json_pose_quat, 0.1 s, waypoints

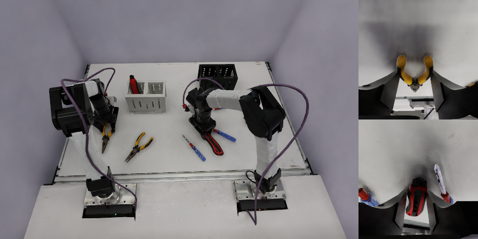R 264 -112 13, -1 0 -100, 59 -81 -1, 35. L 308 369 13, -9 -3 -100, -2 -100 3, 55. Camera -172 47 858, 53 -3 -85, -3 -100 2
{"right": {"position": [0.264, -0.112, 0.013], "rotation": [0.003, -0.952, -0.308, 0.002], "gripper": 0.035}, "left": {"position": [0.308, 0.369, 0.013], "rotation": [0.015, 0.999, -0.010, -0.045], "gripper": 0.055}}

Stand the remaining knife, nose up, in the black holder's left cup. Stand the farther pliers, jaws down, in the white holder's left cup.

{"right": {"position": [0.263, -0.113, 0.042], "rotation": [-0.002, -0.954, -0.298, 0.003], "gripper": 0.000}, "left": {"position": [0.313, 0.371, 0.024], "rotation": [0.006, 0.999, -0.005, -0.036], "gripper": 0.014}}
